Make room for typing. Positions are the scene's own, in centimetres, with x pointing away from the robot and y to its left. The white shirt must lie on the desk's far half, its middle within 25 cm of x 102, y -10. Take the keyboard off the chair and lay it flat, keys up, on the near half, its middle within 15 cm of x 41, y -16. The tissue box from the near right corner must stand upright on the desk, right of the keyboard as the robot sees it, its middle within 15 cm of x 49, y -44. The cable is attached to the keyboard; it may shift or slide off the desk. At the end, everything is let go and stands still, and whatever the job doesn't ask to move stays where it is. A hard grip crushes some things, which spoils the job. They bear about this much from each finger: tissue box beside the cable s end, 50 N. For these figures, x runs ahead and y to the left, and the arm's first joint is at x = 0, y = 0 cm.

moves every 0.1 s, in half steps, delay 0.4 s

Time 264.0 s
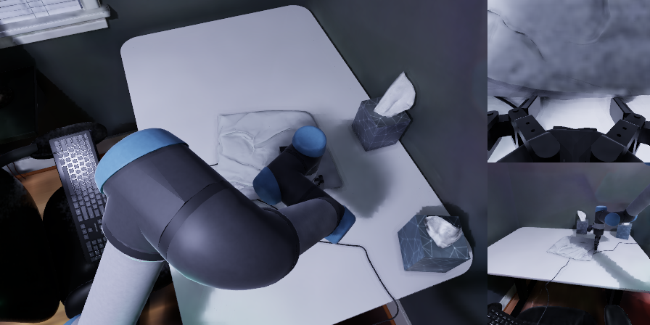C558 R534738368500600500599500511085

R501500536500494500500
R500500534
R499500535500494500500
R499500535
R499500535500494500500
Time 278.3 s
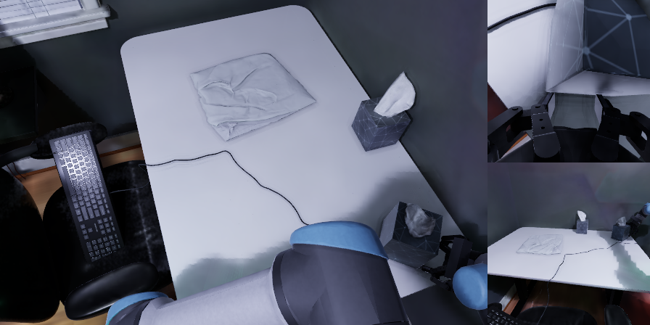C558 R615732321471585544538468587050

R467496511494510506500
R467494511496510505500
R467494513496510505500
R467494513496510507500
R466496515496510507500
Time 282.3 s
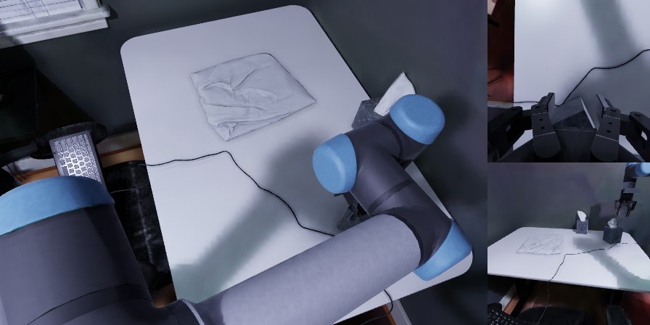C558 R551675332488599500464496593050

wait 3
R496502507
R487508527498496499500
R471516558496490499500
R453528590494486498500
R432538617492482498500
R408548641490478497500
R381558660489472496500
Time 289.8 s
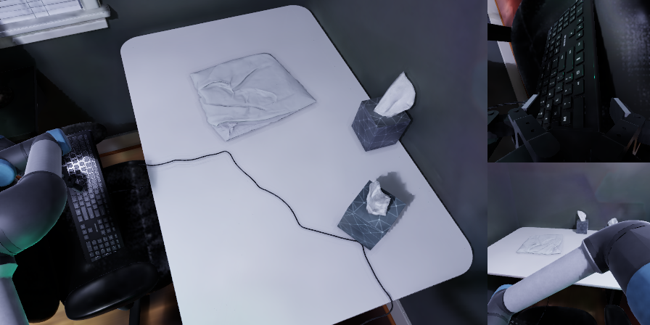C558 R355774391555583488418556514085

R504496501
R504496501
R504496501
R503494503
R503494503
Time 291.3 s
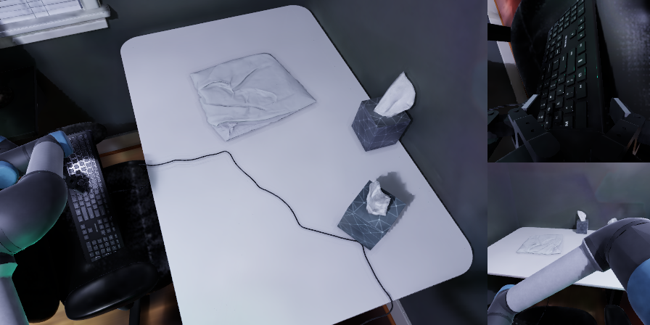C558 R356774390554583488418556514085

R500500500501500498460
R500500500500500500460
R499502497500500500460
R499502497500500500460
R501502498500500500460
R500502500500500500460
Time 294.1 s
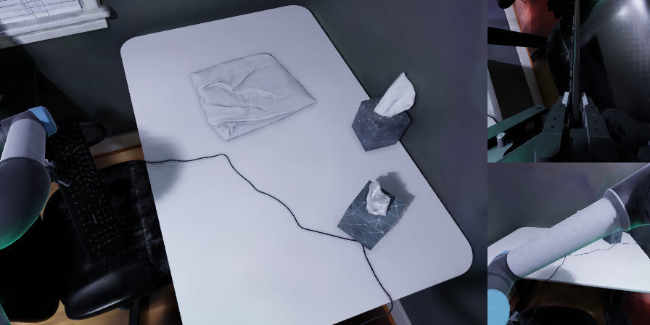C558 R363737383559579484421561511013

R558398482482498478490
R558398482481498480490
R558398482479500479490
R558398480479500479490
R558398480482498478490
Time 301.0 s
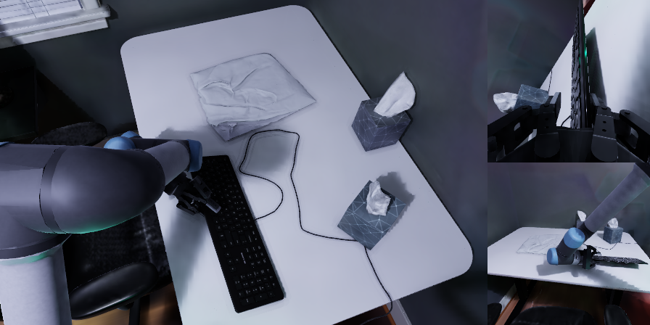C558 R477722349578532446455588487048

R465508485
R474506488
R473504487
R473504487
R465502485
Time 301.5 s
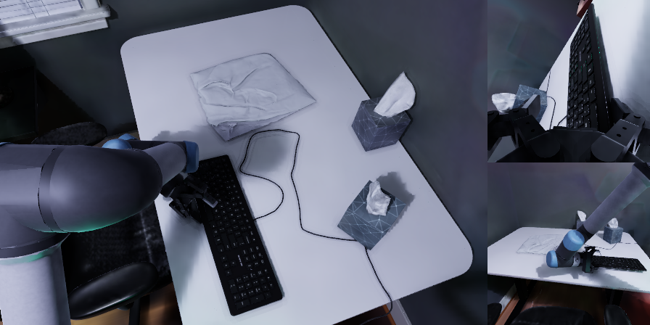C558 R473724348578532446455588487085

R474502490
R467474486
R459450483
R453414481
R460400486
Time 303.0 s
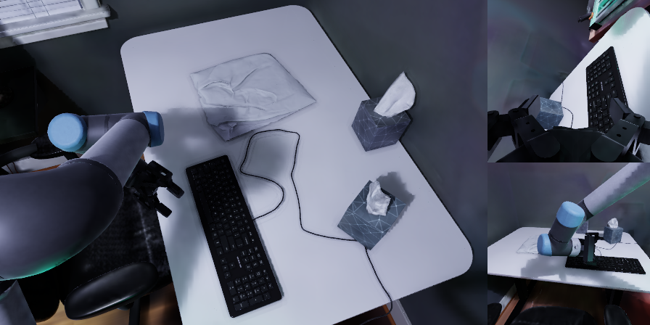C558 R457696342578532446455588486085

hold
hold
hold
hold
hold
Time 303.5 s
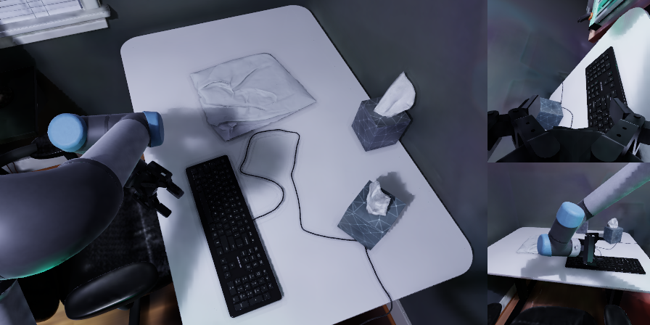C558 R457697342578532446455588486085

hold
hold
hold
hold
hold
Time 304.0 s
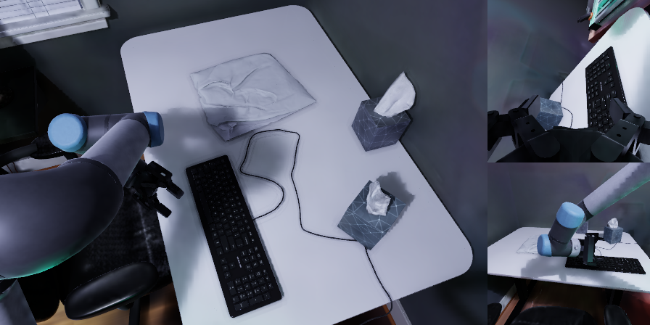C558 R457697342578532446455588486085

done
